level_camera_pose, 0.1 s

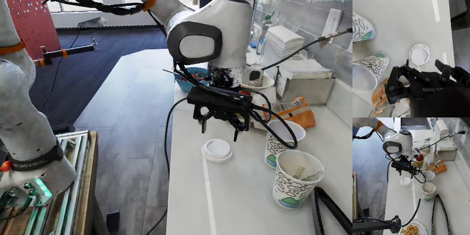R 107 389 486, 0 100 0, -90 0 43, 89. Camera 446, -2 55 83, 100 4 0
R527597371500600500410500543089

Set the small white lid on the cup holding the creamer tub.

R527598371500600500410500543089
